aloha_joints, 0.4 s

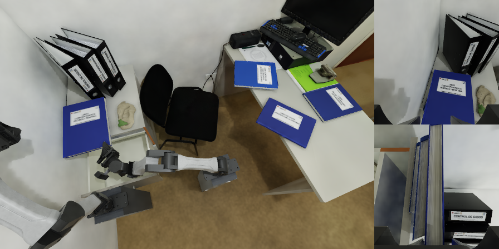R joints 74 159 103 55 38 -90, 307 269 34, 80 59 -1, 0 1 100, 44. L joints 34 74 111 -68 20 11, 267 424 405, 86 17 -47, 20 -98 1, 46. Camera -92 -87 906, 41 -12 -91, -29 -96 0
[0.596, 1.293, 1.943, -1.180, 0.353, 0.188, 0.63, 1.296, 2.781, 1.806, 0.959, 0.657, -1.567, 0.59]

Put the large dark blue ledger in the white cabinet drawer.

[0.596, 1.293, 1.943, -1.180, 0.353, 0.188, 0.63, 1.289, 2.795, 1.818, 0.954, 0.652, -1.568, 0.60]
